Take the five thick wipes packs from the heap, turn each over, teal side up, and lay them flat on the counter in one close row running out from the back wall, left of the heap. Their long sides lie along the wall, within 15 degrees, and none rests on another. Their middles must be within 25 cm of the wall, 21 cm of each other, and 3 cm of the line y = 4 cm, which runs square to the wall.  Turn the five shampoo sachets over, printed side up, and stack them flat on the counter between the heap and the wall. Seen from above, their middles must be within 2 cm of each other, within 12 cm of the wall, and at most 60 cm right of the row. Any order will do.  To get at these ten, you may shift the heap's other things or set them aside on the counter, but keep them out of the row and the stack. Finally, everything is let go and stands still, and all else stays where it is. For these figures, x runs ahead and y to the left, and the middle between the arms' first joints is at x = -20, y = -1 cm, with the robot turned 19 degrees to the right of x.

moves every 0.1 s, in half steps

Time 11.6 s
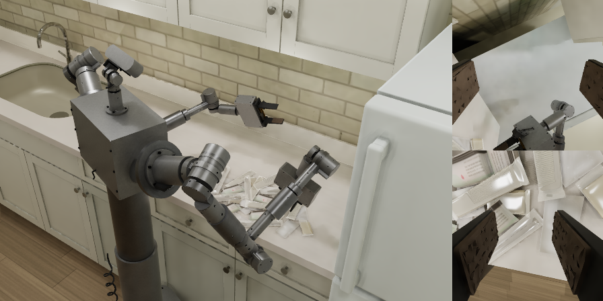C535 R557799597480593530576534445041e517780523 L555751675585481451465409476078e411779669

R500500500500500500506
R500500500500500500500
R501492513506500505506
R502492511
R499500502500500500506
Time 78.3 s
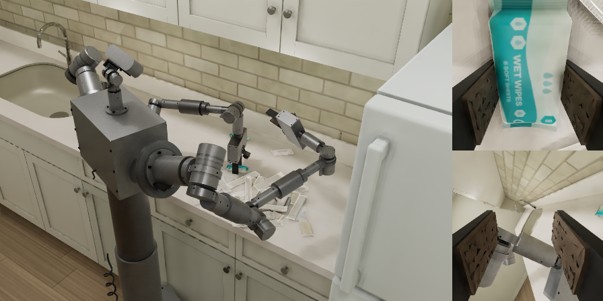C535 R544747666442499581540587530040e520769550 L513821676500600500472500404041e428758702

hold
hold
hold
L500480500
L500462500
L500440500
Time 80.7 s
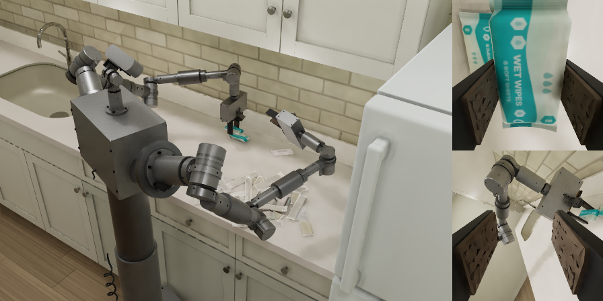C535 R544747666442499581540587530040e520769550 L510804727499600501444501417041e422745726

L499500504
hold
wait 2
L500532500e496510495
L500592500e490528483
L496608499e490532480
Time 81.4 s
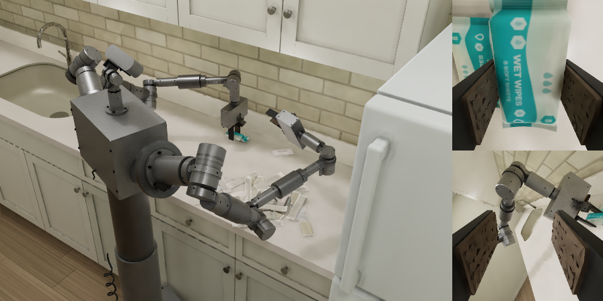C535 R544747666442499581540587530040e520769550 L511815726500600501443501418041e421747725

L494558498e494518488
L497514500
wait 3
L500504500
L500510500
L500510500
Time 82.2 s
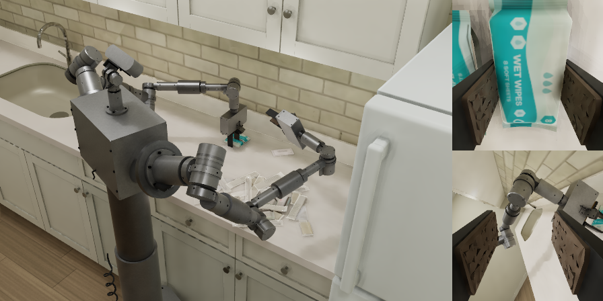C535 R544747666442499581540587530040e520769550 L510820726500600501443501418041e420750723

L500506500
L500502500500500500514
L500502500500500500506
hold
hold
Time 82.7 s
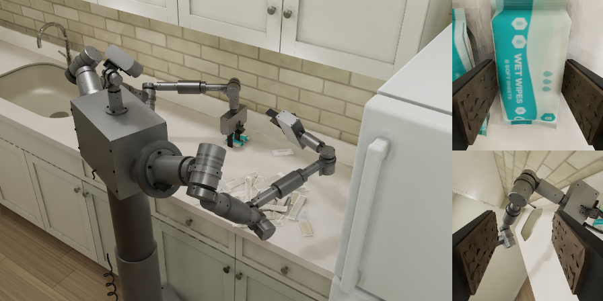C535 R544747666442499581540587530040e520769550 L511820726500600501443501418048e420750723

hold
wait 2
L500480500
L500460500
L502446501
L502440501
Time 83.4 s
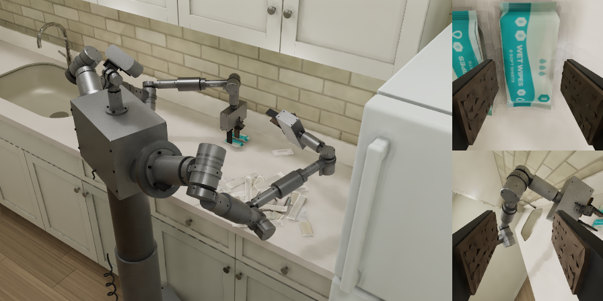C535 R544747666442499581540587530040e520769550 L510813726499600501442500418048e421748724

L502464501
L502490501
hold
hold
hold
R486506502496496495500e500500500
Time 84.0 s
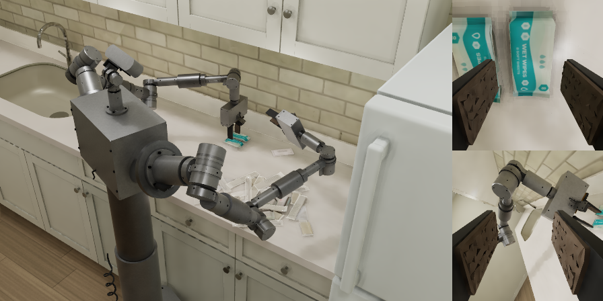C535 R544747666441500581540587529040e520769550 L511809726500600501442501418048e421747725

R448528507485488484500e503498502
R408562505471476469500e506496505
R380594495458468455500e513492509
R382622476448466442500e516490509
R402642454442466433500e519486511
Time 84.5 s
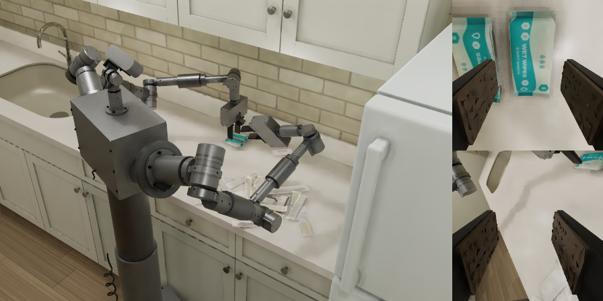C535 R518770663433549556566574513040e523768551 L511809726500600501442501418048e421747725

R439648434438470425500e523484512
R481638420440478422500e525484510
R519614415446486421500e526484509
R544586418454492427500e524484508
R555558431464496437500e521486505
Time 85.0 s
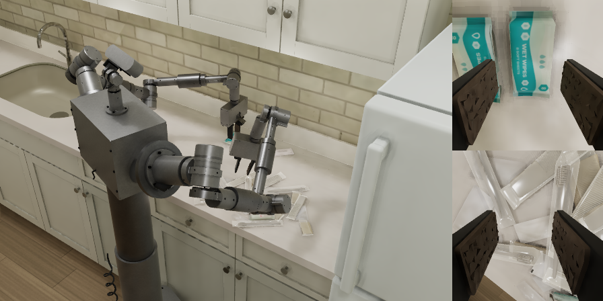C535 R518800642480598509598520501040e529764554 L511809726500600501442501418047e421747725

R552534449474498451500e516488505
R534514470485500469500e510492503
R513504489497500488500e504498501
hold
hold
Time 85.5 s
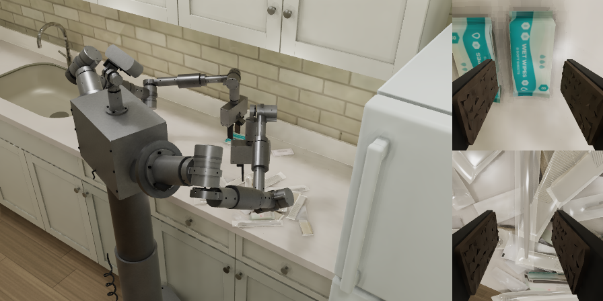C535 R524803637499600500600501500040e531763554 L511809726500600501442501418047e421747725

hold
hold
R502522501e496506495
R502564501500504500500e489518485
R501572498e487522481
R500540497e493512490
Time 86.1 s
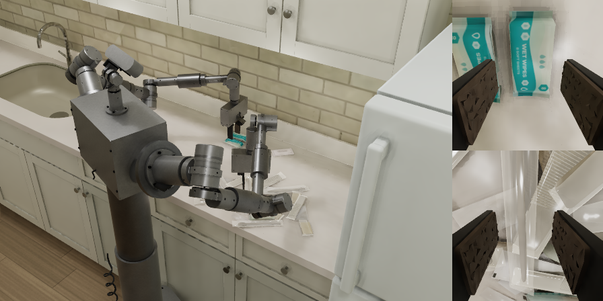C535 R525814636499600499600501498040e530765551 L511809726500600501442501418047e421747725

R498510499
hold
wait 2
R496502499
R493504500
R493504500
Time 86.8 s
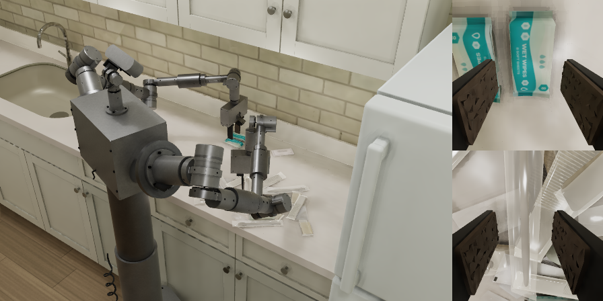C535 R524814637499600500600501498040e529766551 L511809726500600501442501418047e421747725

R497504500
R500506500
R500508500e484508501
R500508500e482508502
R497508500
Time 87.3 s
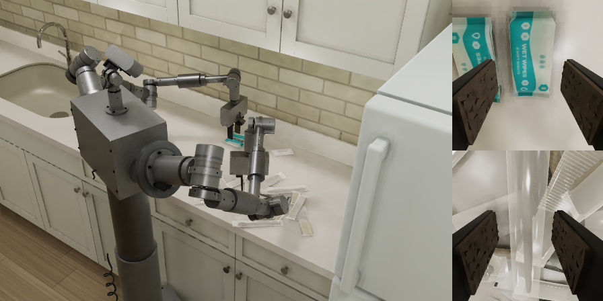C535 R524816637500600500600500499040e527767551 L511809726500600501442501418047e421747725

R500508500
R500508500
R500506500500500500495
R500502500500500500495
R500500500500500500493
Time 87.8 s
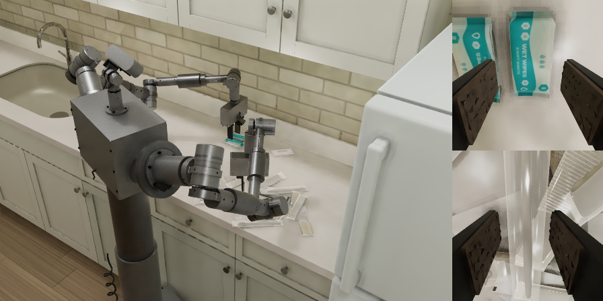C535 R524817637500600500600500498035e526768550 L511809726500600501442501418047e421747725

R500500500500500500493
R500500500500500500493
R500500500500500500493
R500500500500500500493
R500500500500500500493
